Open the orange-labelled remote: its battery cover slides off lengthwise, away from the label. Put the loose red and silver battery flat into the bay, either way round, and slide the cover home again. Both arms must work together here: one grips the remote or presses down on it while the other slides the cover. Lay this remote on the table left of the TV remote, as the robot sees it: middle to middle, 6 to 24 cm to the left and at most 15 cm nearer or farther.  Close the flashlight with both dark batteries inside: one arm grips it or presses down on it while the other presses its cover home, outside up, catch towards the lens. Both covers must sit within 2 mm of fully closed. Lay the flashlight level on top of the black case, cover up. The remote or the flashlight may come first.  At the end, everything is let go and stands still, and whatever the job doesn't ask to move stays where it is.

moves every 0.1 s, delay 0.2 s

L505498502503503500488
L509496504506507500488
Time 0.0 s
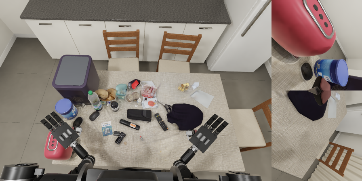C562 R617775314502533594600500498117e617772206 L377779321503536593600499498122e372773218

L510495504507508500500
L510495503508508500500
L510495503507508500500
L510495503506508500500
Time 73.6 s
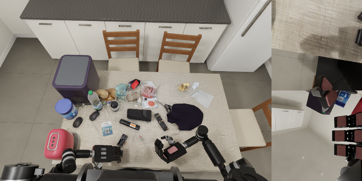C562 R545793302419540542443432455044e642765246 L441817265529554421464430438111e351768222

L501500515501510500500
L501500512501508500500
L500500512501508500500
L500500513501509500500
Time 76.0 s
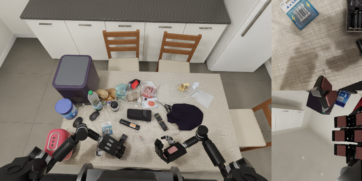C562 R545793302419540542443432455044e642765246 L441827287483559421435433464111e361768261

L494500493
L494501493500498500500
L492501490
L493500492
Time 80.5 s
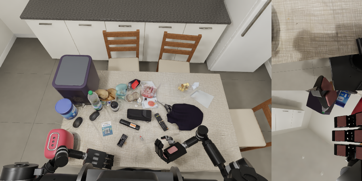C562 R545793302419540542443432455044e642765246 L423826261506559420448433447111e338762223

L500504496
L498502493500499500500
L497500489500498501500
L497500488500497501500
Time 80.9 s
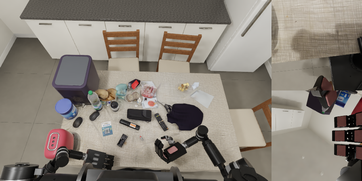C562 R545793302419540542443432455044e642765246 L423827260506559420448433447111e339763221

L498500492
L498499495
L499499497
L501492498e504501495
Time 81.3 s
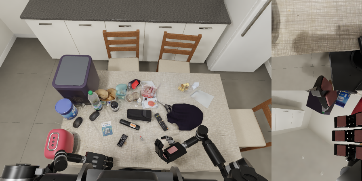C562 R545793302419540542443432455044e642765246 L421827256508559420450433445111e338761216

L503485499e506502496
L509479499
L513475499
L508486501
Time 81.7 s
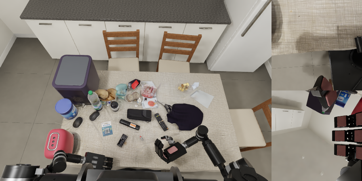C562 R545793302419540542443432455044e642765246 L422822255508559420451432445110e339761215

L502497502
hold
hold
hold
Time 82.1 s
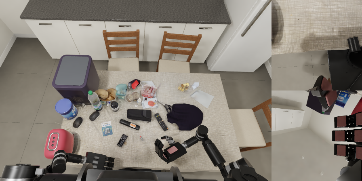C562 R545793302419540542443432455044e642765246 L425817255508559420451433445110e340762216

L501500500500500499460
L501501500501500499460
L503503500503503498488
L506504500505505496484
L508506501507507495500e503499492
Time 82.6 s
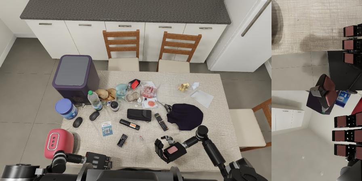C562 R545793302419540542443432455044e642765246 L426818255508560421449434445062e340762215

L510508501509509493500e503499492
L507504500505504495500
L505505499504504496500
L510508502509509494500
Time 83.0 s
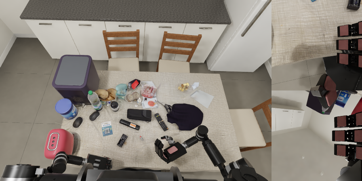C562 R545793302419540542443432455044e642765246 L429820255506568427438445444055e340761213

L507506501506506495500
L507506501506506495500
L510508502509509493500e502500497
L508506500506506495500e503500496
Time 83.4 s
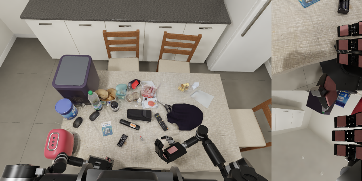C562 R545793302419540542443432455044e642765246 L432823256504575434428456446055e339761213

L508506500506505495500
L510507502509508493500
L507506501506506495500
L507506501506506495500
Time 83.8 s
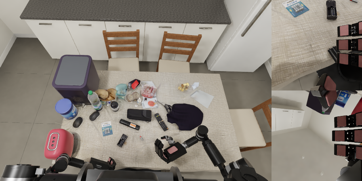C562 R545793302419540542443432455044e642765246 L437826256504582443418470451055e340761213

L509507502509508493500
L507506501506506495500
L507506500505505496500
L508506502507507495500
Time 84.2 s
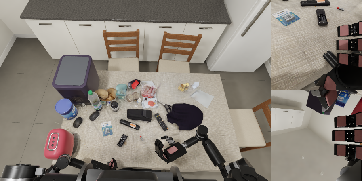C562 R545793302419540542443432455044e642765246 L440828257506587452411483458055e339762215

L507506501507506495500
L505504501504503496500
L504503501503503497500
L505504502505504496500
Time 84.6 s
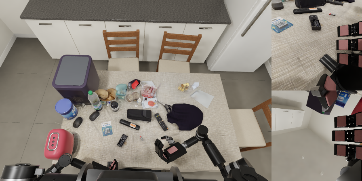C562 R545793302419540542443432455044e642765246 L443831257508591459406493465055e340762217

L505504501505504496500
L505504501504504497500
L505504501504504498500
L504503502504503497500
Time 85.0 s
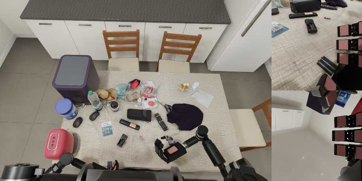C562 R545793302419540542443432455044e642765246 L445832257511593465404500471055e341763218

L503502501503502497500
L503502501502502498500
L503502501503502498500
L503502501503502498500
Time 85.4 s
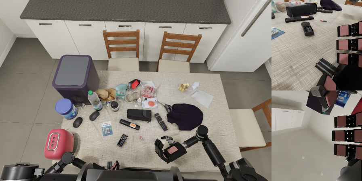C562 R545793302419540542443432455044e642765246 L447834258513594469403505477055e342764220

L503502501502502498500
L502502501
L502502501502501499500
L502501501502502498500
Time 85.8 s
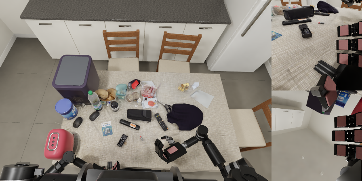C562 R545793302419540542443432455044e642765246 L448834258514595472402509480055e343765221

L502501501502501498500
L502502501
L502502500501501499500
L502501501502502499500
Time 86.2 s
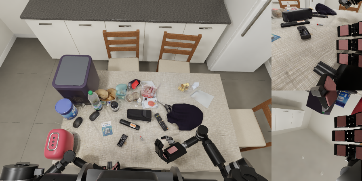C562 R545793302419540542443432455044e642765246 L449835258516595474402511483055e343765222

L502501501502501499500
L502501501502501498500
L502502501502501498500
L502502501502501499500
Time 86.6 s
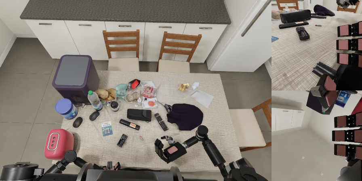C562 R545793302419540542443432455044e642765246 L450836258517596476402513486055e344766223

Le497499505
Le496499504
hold
hold
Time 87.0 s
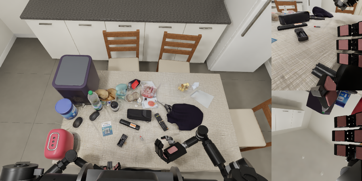C562 R545793302419540542443432455044e642765246 L450836258517596477402515487055e344766224

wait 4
L500503500
L499505500
L500504500
L500504500
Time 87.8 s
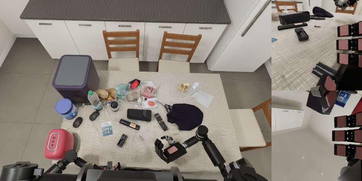C562 R545793302419540542443432455044e642765246 L450837258518596477402515487055e344766224

L500504501
L500504501500501500500
L500504500
L501503500
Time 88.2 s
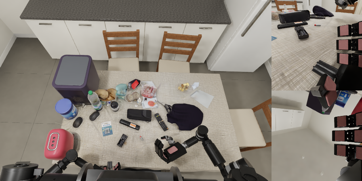C562 R545793302419540542443432455044e642765246 L450839258517596477402515487055e344766224

L501503500
L500503501
L500502501
L500502500
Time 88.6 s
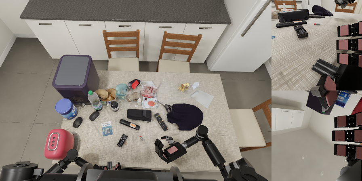C562 R545793302419540542443432455044e642765246 L450840258517596477402515488055e345766225

L500502500
Le497500506
L501502500e497500506
L500503500
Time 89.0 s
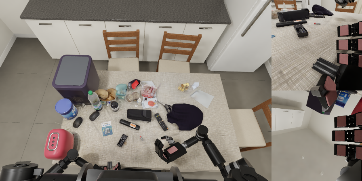C562 R545793302419540542443432455044e642765246 L450841258517596477402515488055e345767225

L500502500
L501502501
L501502501
L501500500
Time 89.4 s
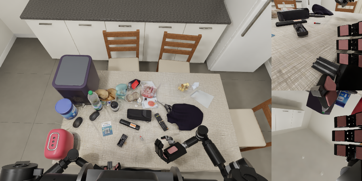C562 R545793302419540542443432455044e642765246 L450842258517596477402515488055e345766227

L502500500
L502500501
hold
hold
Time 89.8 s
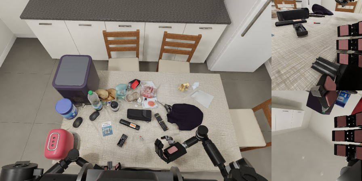C562 R545793302419540542443432455044e642765246 L451843258517596477402515488055e345767227

hold
hold
L500500500500501500479
L500500500500501500479
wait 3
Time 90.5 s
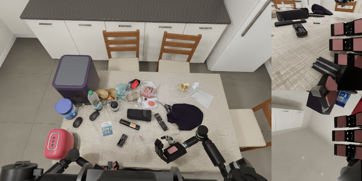C562 R545793302419540542443432455044e642765246 L451843259517596477402515489034e345767227

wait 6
L500500500500500500490
L500500500500500500490
hold
hold
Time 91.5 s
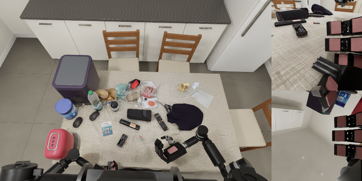C562 R545793302419540542443432455044e642765246 L451843259517596477402515489024e345767228

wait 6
R500500500500500500516 L501494501
R500500500500500500516 L501489503
L500490504
L501490505499500500500
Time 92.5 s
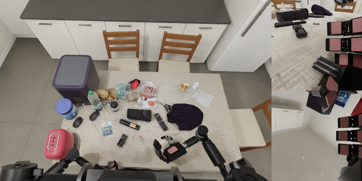C562 R545793302419540542443432455056e642765246 L451841259517596477402515489024e345767228

L502489506498499500500
L502488507
L502488506499500499500
L502490505
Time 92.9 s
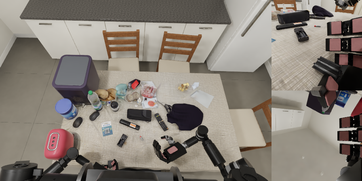C562 R545793302419540542443432455059e642765246 L452836261517595475402515488024e344766229

L503491507498499500500
L504490508496498500500
L505489509496498499500
L504489509496499499500
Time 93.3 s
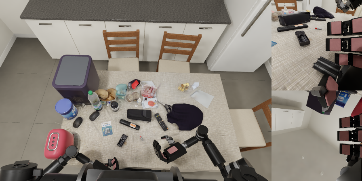C562 R545793302419540542443432455059e642765246 L453832264518594472402514486024e344766231

L504490508496499500500
L503493506
L504493507496499499500
L506492509493498499500
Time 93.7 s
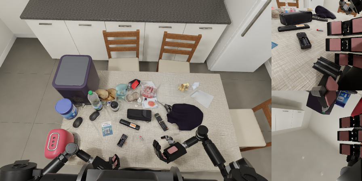C562 R545793302419540542443432455059e642765246 L455827267519592467402514483024e346767234

L507491510493497500500
L507491509493497500500
L506493509495498499500e502500512
L505493509494498499500e502500513
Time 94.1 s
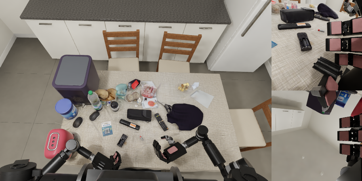C562 R545793302419540542443432455059e642765246 L458824270520588458403512479024e348768238

L505492509493498500500
L507492510493498499500
L507492510493498499500
L506493508494498499500
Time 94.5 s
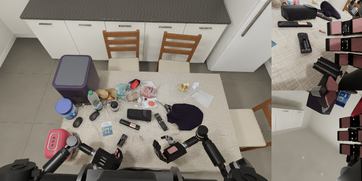C562 R545793302419540542443432455059e642765246 L460820274522583450404510474024e350768242

L505493508494498499500
L506492509493498500500
L507491510493497500500
L507492510493497499500
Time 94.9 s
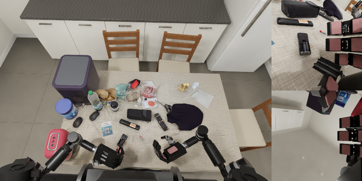C562 R545793302419540542443432455059e642765246 L463817277524577441405507470024e353769246

L505493508494498499500
L505493508494498499500
L506492509494498499500
L507492509493498500500
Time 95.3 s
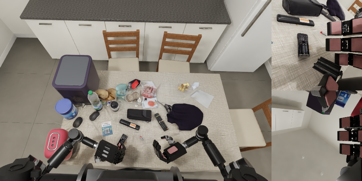C562 R545793302419540542443432455059e642765246 L465814280527571435406505467024e355769249

L507492510493498500500
L506493509494498499500
L505493508494498499500
L506492509493497499500
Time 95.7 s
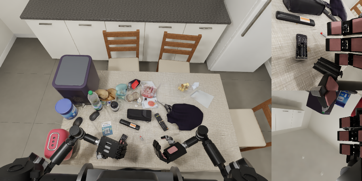C562 R545793302419540542443432455059e642765246 L469811285529563428407501463024e358769253

L507492510493497499500
L507492509493498500500
L505493507494498500500
L505494508493498499500
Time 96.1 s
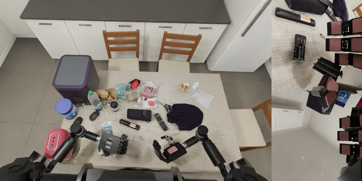C562 R545793302419540542443432455059e642765246 L471808288532556423409498460024e361769256

L507494510492497499500
L508494511492497499500
L507494509492498499500
R498501500 L507495509491497499500
